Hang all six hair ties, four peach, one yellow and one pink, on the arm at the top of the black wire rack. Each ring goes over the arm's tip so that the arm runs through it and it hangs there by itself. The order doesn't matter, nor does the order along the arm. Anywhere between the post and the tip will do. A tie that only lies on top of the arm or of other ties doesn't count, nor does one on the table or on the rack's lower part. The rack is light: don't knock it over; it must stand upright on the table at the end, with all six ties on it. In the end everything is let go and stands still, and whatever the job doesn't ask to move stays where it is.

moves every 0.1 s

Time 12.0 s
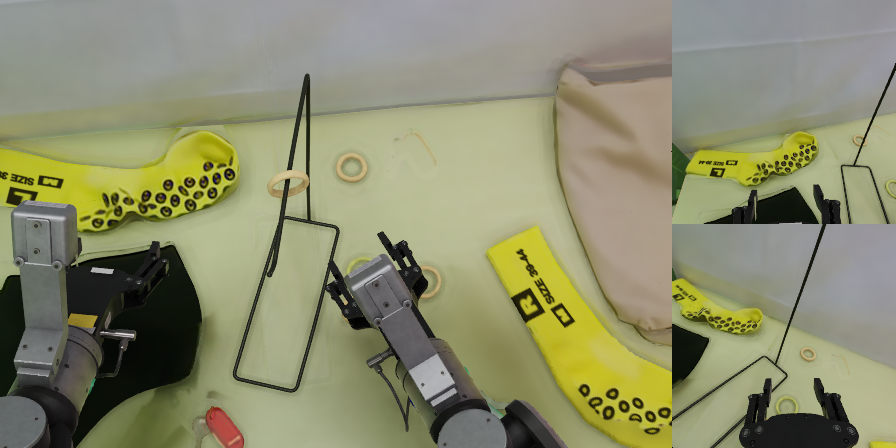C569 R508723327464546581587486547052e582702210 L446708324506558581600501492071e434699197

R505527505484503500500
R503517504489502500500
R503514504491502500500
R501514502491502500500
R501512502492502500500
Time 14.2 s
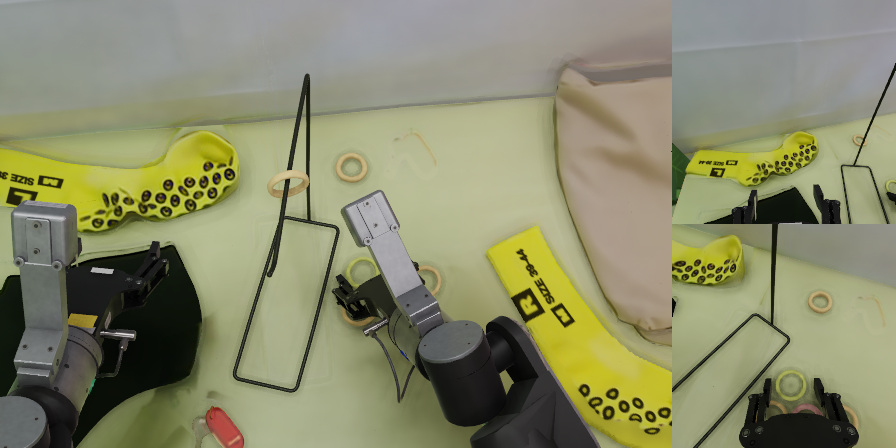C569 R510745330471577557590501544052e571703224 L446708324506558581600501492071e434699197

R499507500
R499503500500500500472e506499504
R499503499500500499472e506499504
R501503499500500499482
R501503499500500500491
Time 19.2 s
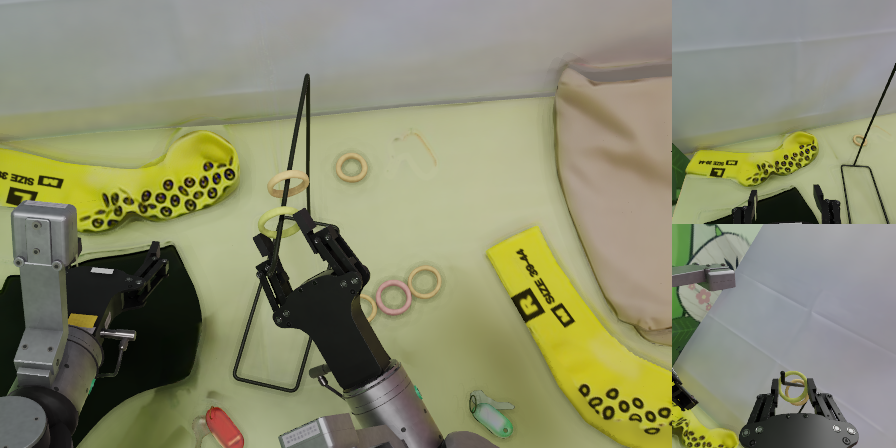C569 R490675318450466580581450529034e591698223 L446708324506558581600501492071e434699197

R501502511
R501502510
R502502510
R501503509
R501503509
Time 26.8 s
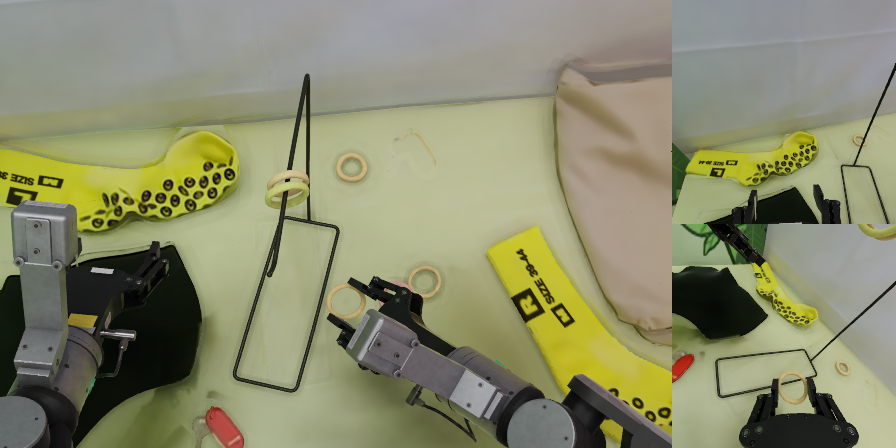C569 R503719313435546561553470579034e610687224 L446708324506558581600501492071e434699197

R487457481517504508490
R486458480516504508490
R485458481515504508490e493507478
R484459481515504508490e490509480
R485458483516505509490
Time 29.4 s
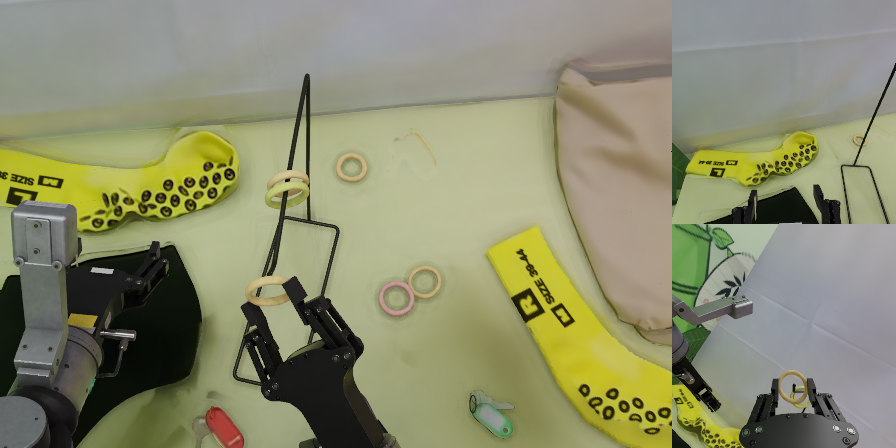C569 R488672302451465580582450528034e593698214 L446708324506558581600501492071e434699197

R500507524
R502508528
R503507527
R503505521
R501503517
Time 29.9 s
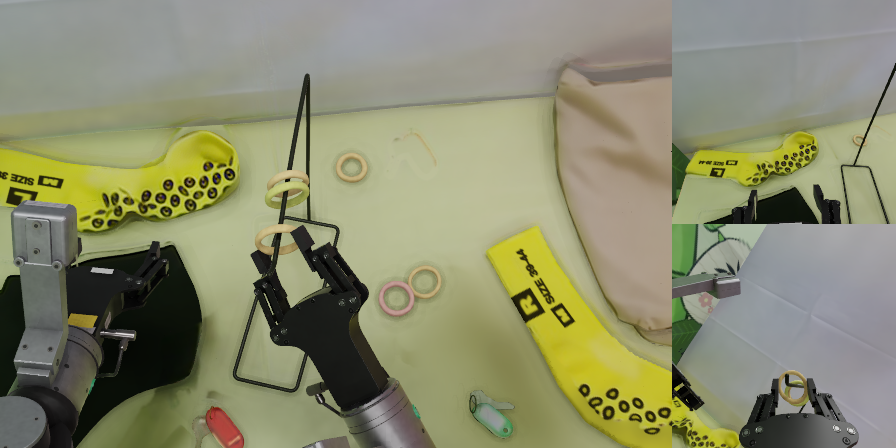C569 R490675314451465580582450528034e591699220 L446708324506558581600501492071e434699197

R500503514
R501502512
R501502510
R500502508
R499502505
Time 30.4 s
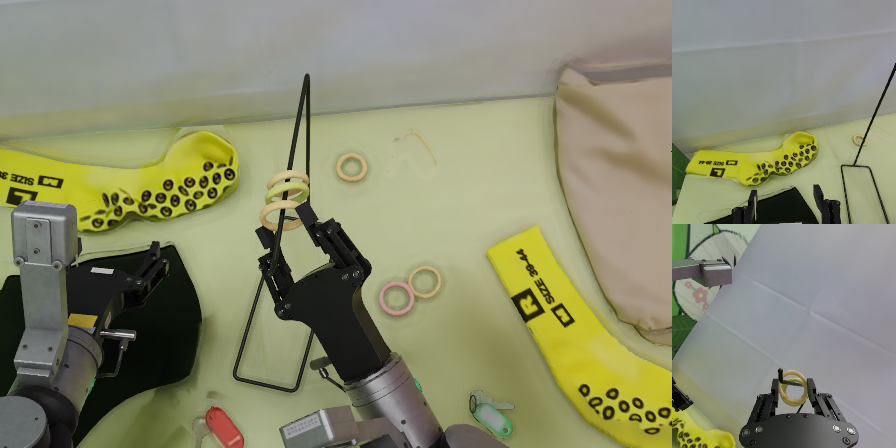C569 R490676319451465580582450528034e590699223 L446708324506558581600501492071e434699197

R499502505500500499519
R500502507500500500519
R500502508500500500514
R500502505
hold
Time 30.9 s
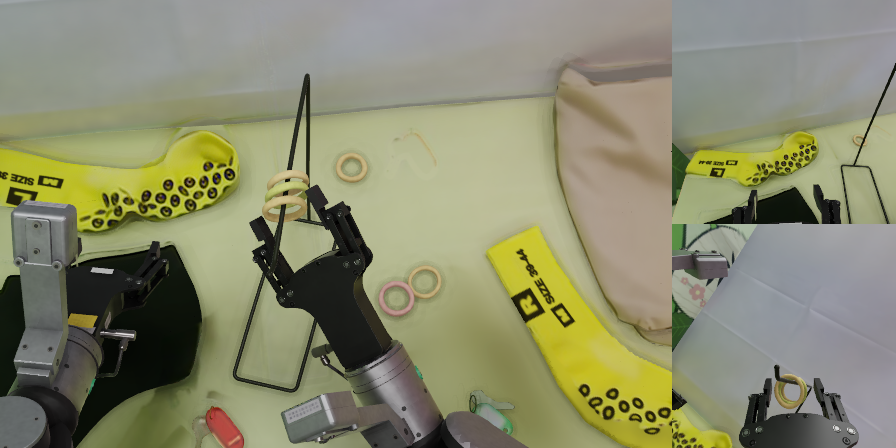C569 R491676322451465580582449528052e590699224 L446708324506558581600501492071e434699197

hold
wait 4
R502505497497498499500
R506509495494497497500
R513517493489495494500
R517523491485494493500
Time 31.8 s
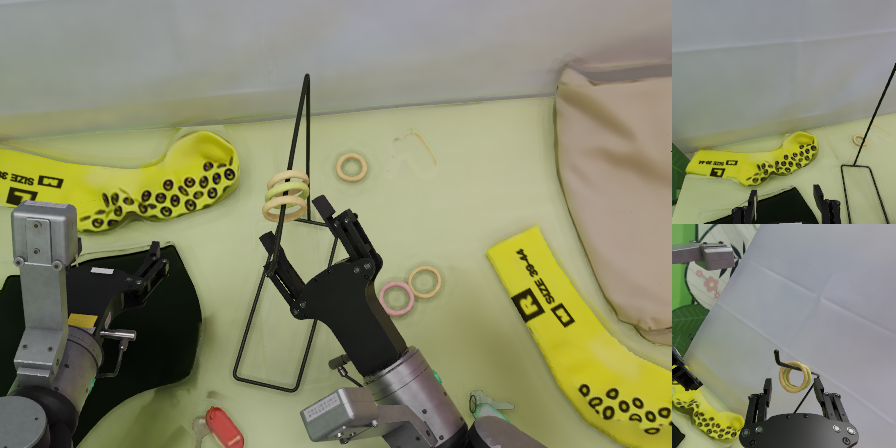C569 R493682320444478580577449539052e597696222 L446708324506558581600501492071e434699197

R521527492485494492500
R520529493485493492500
R521530497485493492500
R521530498485493492500
R521532500485493491500
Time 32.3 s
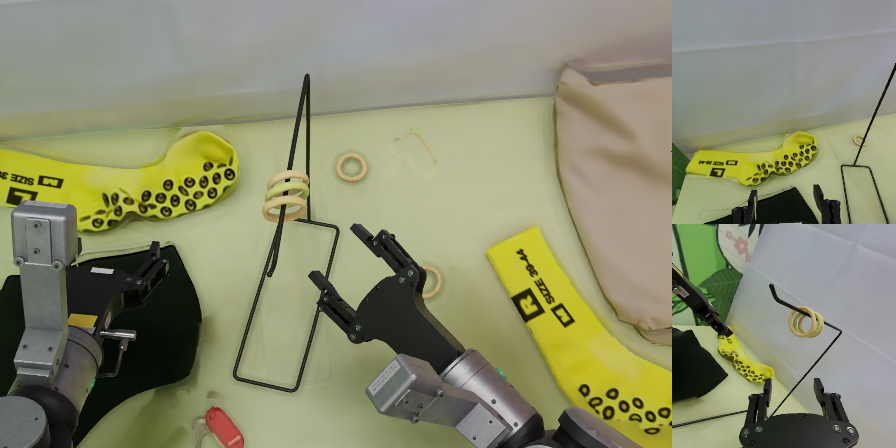C569 R502697318433509574563455563052e611687221 L446708324506558581600501492071e434699197

R520532501486494491500
R513518503493497495500
R513519504492496495500
R514528503487494494500
R514519506492497495500
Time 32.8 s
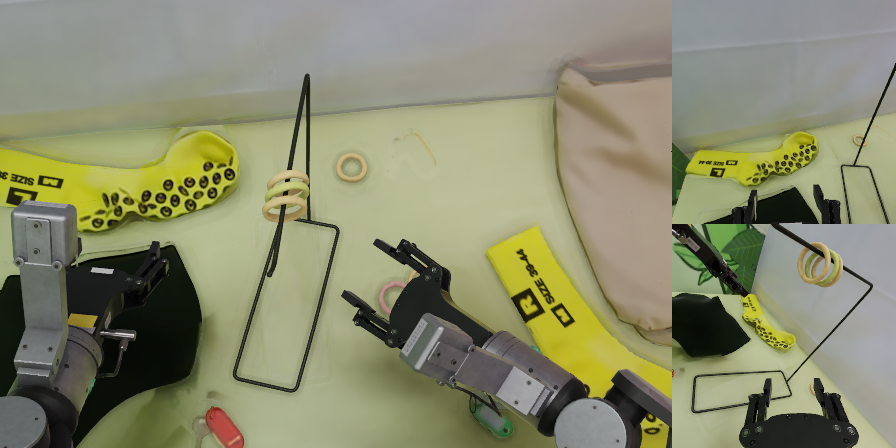C569 R509710319428530563552464577052e617681224 L446708324506558581600501492071e434699197

R512519505492497494500
R513529504487494493500
R516532507485493492500
R516531508485494492500
R513527508486494492500
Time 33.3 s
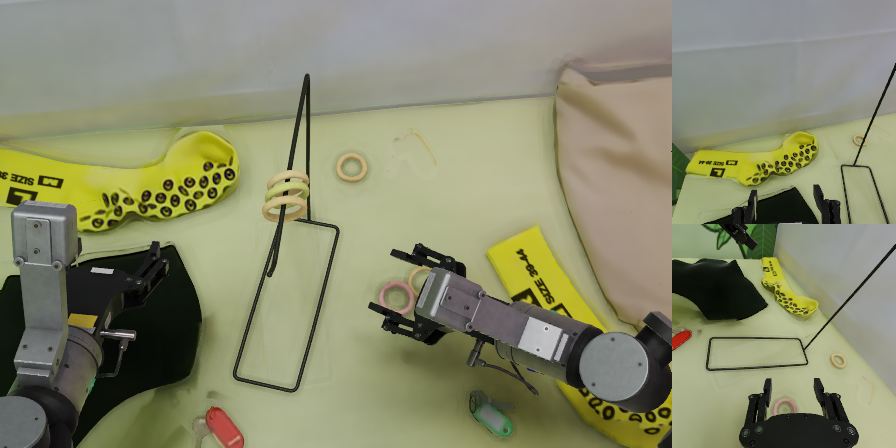C569 R515725320427553544539479590052e617679231 L446708324506558581600501492071e434699197

R509523507488495493500
R505515506492496496500e492503514
R503513503493497497500
R503514503492497496500
R503512503493497496500
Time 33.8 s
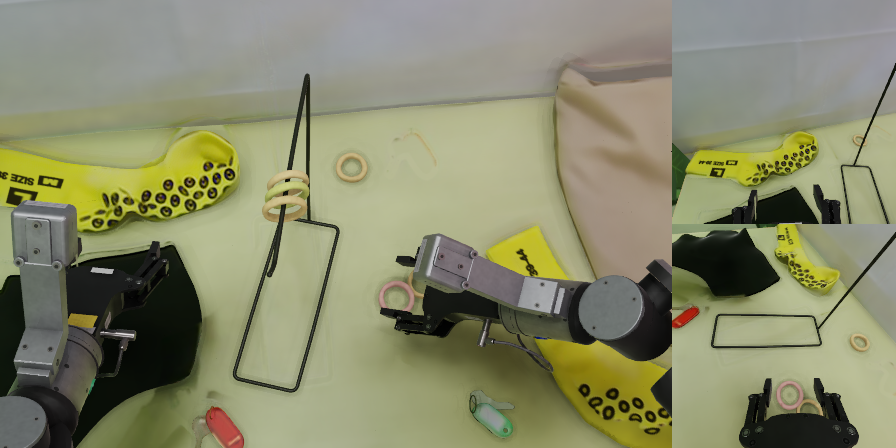C569 R518734321429565528531492595052e613679239 L446708324506558581600501492071e434699197

R502508503495498497500
R502508502496498497500
R501505501498499498500
R501505501497499498500
R501507500496498498500
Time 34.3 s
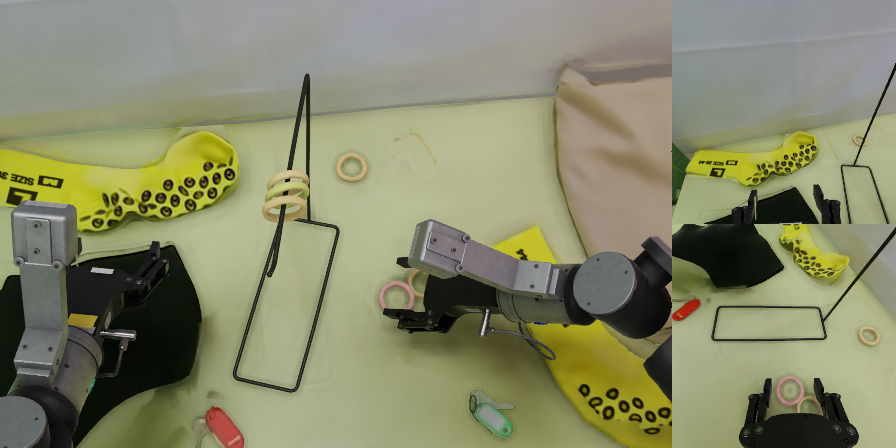C569 R518737322431569521527498596052e611679243 L446708324506558581600501492071e434699197

R501508501496498498500
R501506501497499498500
R500503500
hold
hold
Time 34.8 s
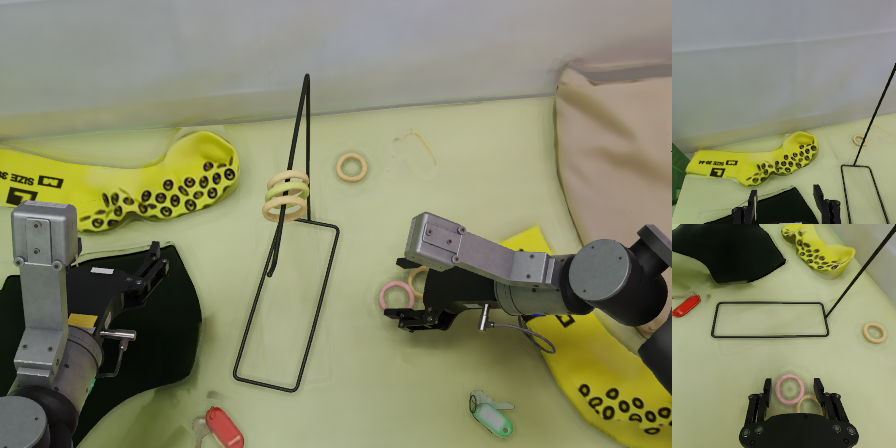C569 R519738322432571518526500597052e610679245 L446708324506558581600501492071e434699197

hold
R500507499499500497500
R500513498498500494500
R500516499498499494500
R500516499499499495500
R500513500
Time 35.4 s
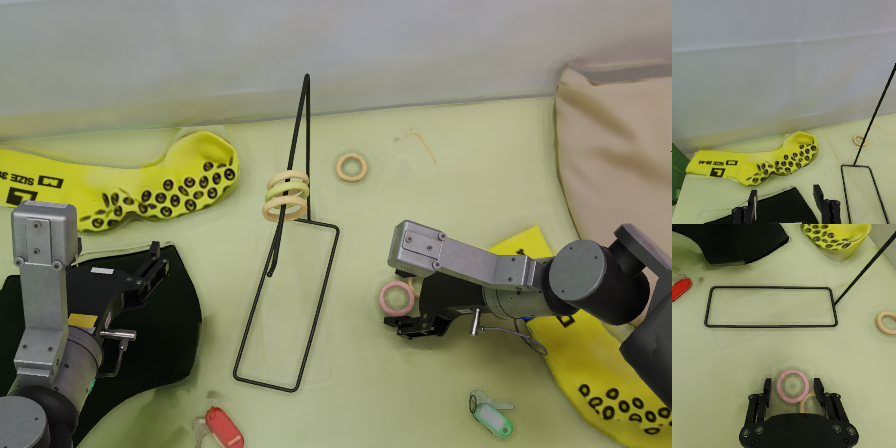C569 R519745321438577516525500597052e608680247 L446708324506558581600501492071e434699197

R499508500
R500504501500501500472
R501503500500501500472
R501503499500500500482
R501503499499500500490
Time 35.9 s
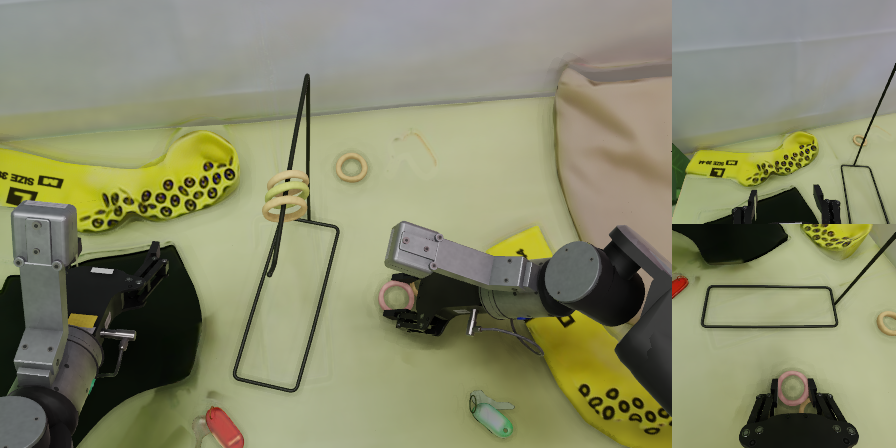C569 R518746322438576517525500597035e607680247 L446708324506558581600501492071e434699197

R502503499499500500490
R502503499499500500490
R501496498503502501490
R500489498506503503490
R497477495511504506490
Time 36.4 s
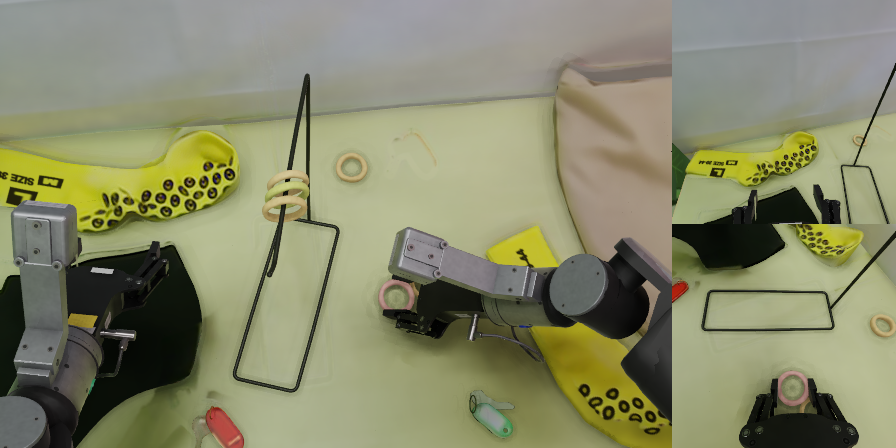C569 R518742322436573524529494596035e609680243 L446708324506558581600501492071e434699197

R495468494515506508490
R491465487516506508490
R488464484515506508490
R485462481515505509490
R484461481516505509490
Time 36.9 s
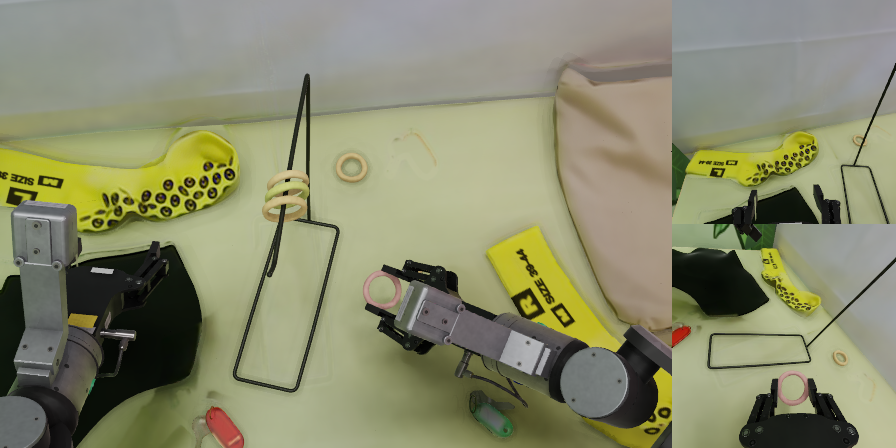C569 R512723317431551551542472586035e616680228 L446708324506558581600501492071e434699197

R482461479515506508490
R480460478515506508490e498507472
R477458477515505509490e494510474
R477458477515506510490
R477460478515506510490
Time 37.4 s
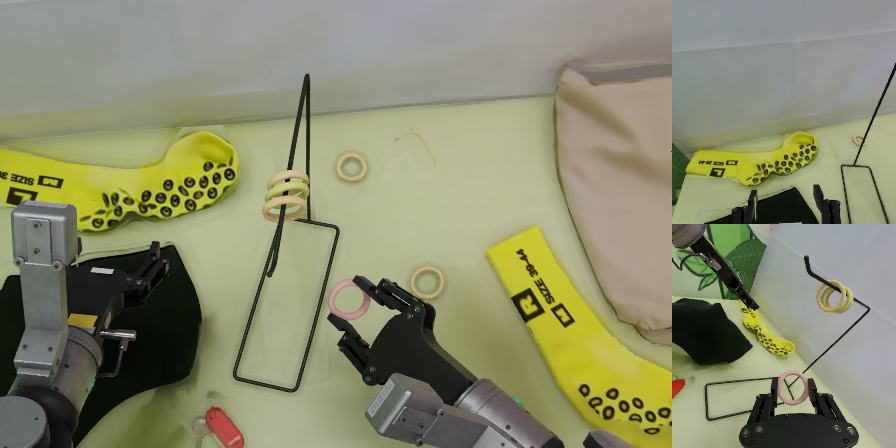C569 R503701308433523571557455568035e614684217 L446708324506558581600501492071e434699197

R476461479515505509490
R477462481515505509490
R478463483515505510490
R479466486514505510490
R481469489514506509490
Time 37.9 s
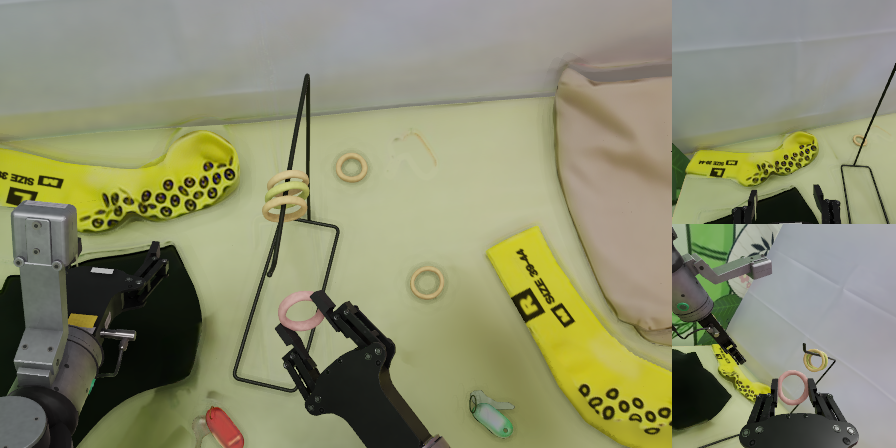C569 R493682300441490580571448547035e605692211 L446708324506558581600501492071e434699197

R484471493515506509490
R485474497516505509490
R489481500512504507490
R493487502509503505490
R497492502505502503490
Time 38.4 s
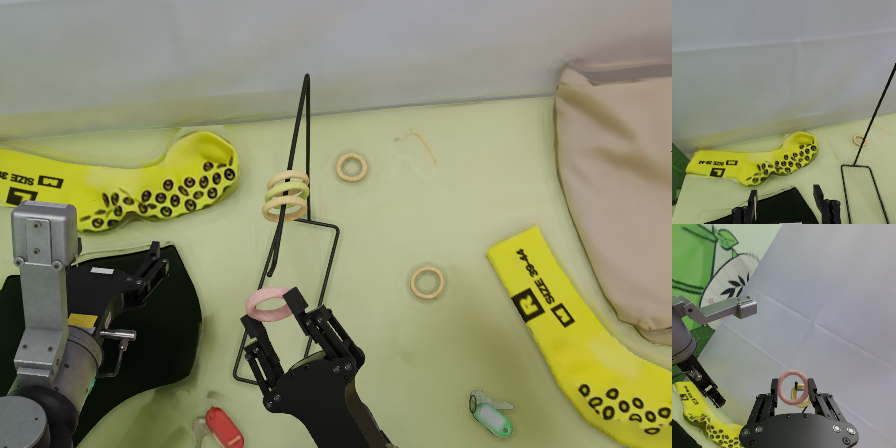C569 R488672299450466580581449529035e594698212 L446708324506558581600501492071e434699197

R498498501
hold
hold
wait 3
R500500505
R500501510
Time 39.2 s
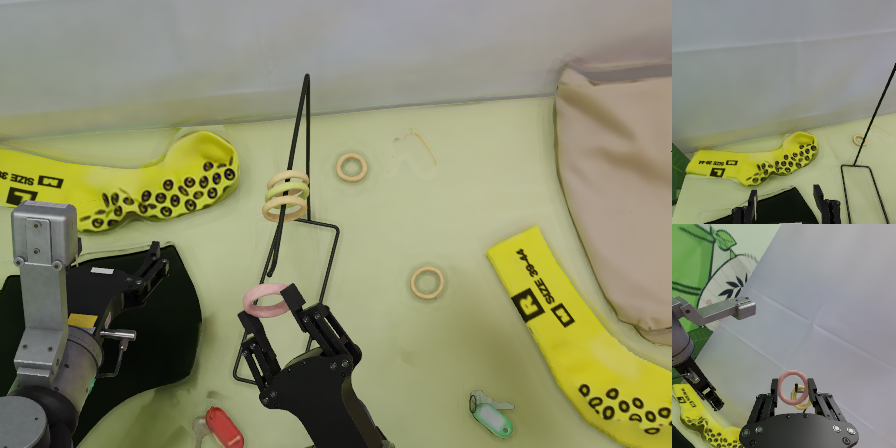C569 R488672300450466580581449529035e593698213 L446708324506558581600501492071e434699197

R501502517
R501504522
R502505525
R503506523
R503504518
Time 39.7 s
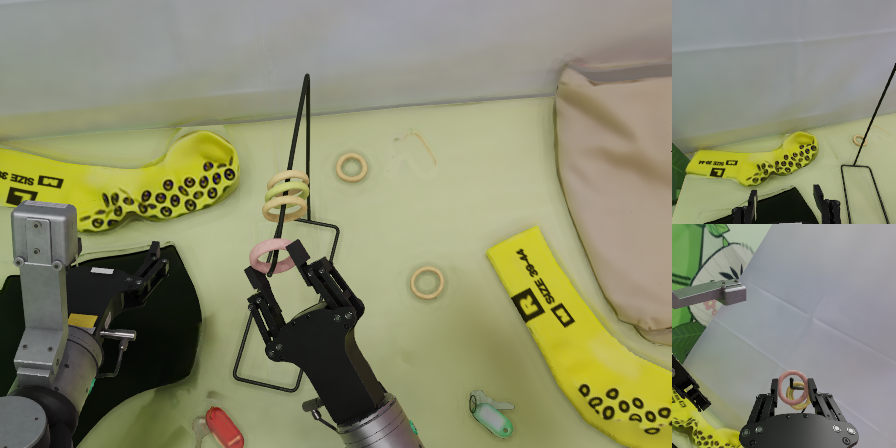C569 R489674311450466580581449529035e591699218 L446708324506558581600501492071e434699197

R502503514
R501503512
R501503511
R501502509
R501501508
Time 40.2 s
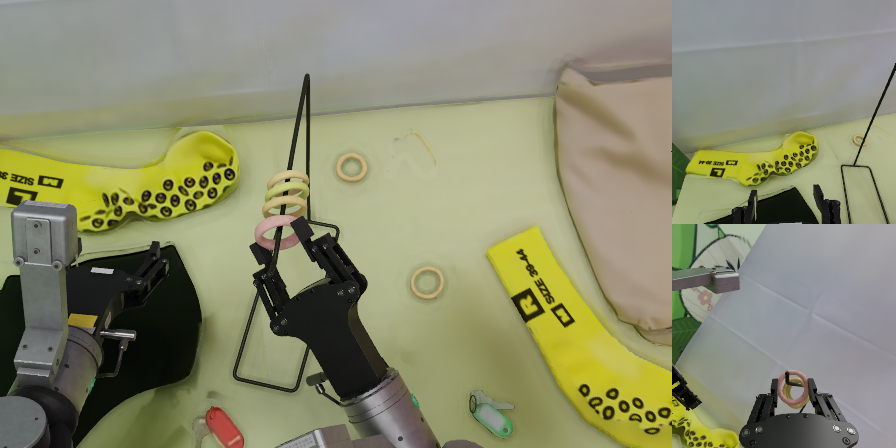C569 R489676316451465580581449528035e591699221 L446708324506558581600501492071e434699197

R500501505
R500501505500500500518
R501501506500500500518
R501501506500500500513
R500501504
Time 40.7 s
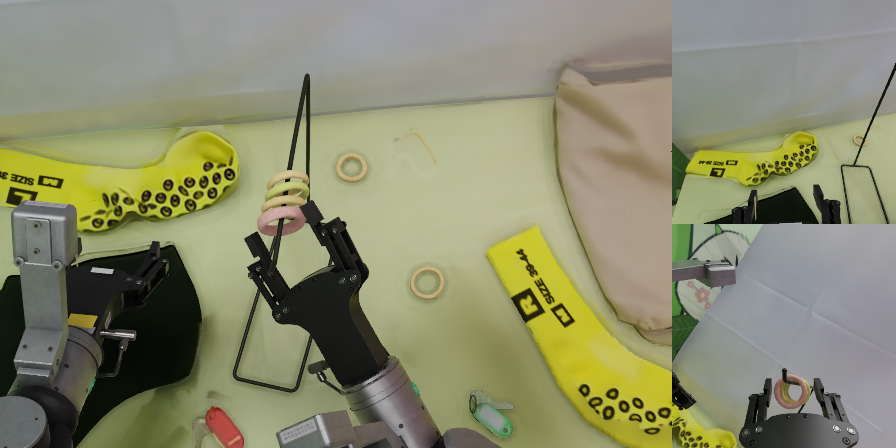C569 R490676319451465580581449528052e590699222 L446708324506558581600501492071e434699197

hold
hold
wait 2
R504505498496500500500
R509510496492501500500
R517520493486502499500
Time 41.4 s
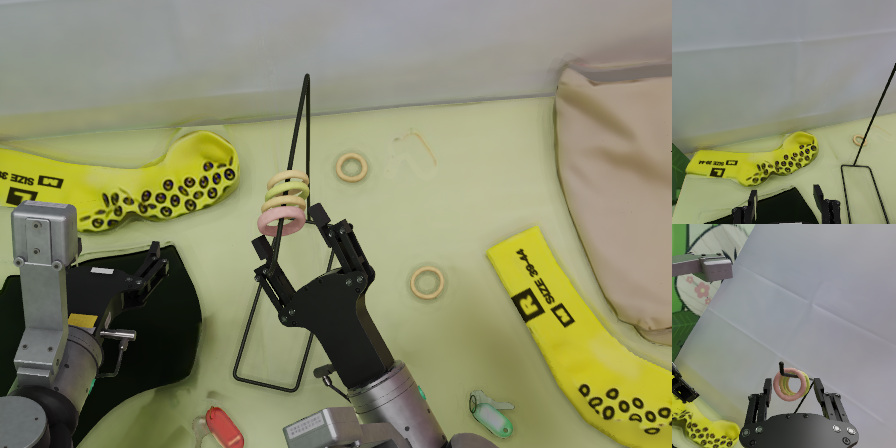C569 R492679318452472583582452532052e592698220 L446708324506558581600501492071e434699197

R521527492482503499500
R524529494482503500500
R524530497483503500500
R517521498489502499500
R516521500489502499500
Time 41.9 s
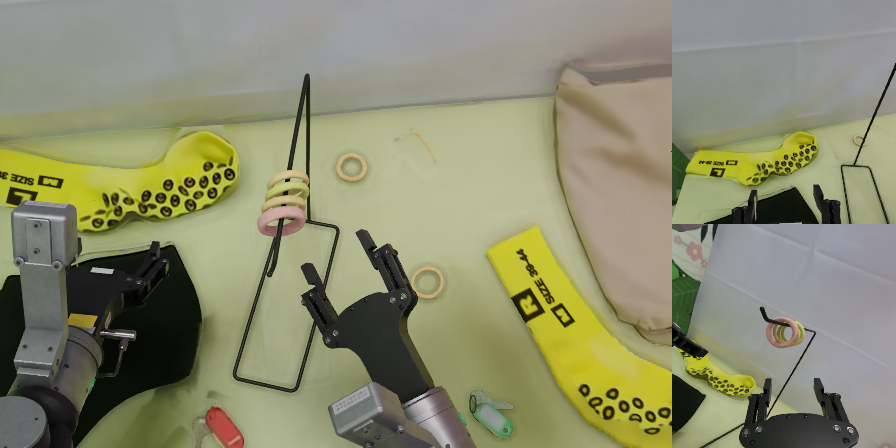C569 R502692317455497589583461540052e598696211 L446708324506558581600501492071e434699197

R520527502486502500500
R518523502488502500500
R518523503488502499500
R520527505486503499500
R519524505489503499500
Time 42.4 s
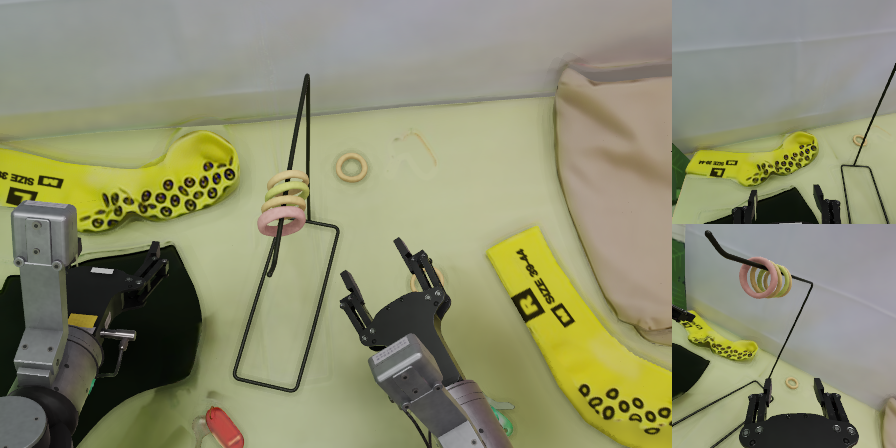C569 R511705320459518589585471544052e600694209 L446708324506558581600501492071e434699197

R517524505489502500500
R519530506486502499500
R518525506488502499500
R517524507488503499500
R518528508485503499500
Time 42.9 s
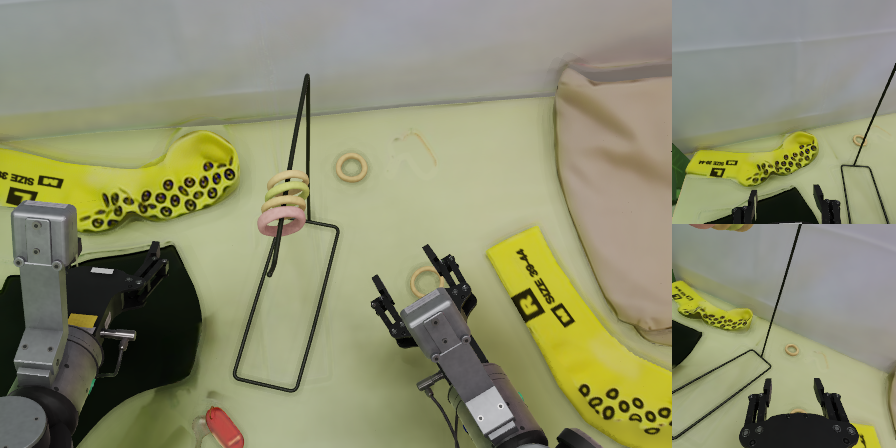C569 R520719322463540584586482547052e601694209 L446708324506558581600501492071e434699197

R514520507489502500500
R513519508490502500500
R511524506487503500500e489506506
R511519507489503499500e489506506
R506515505490502500500
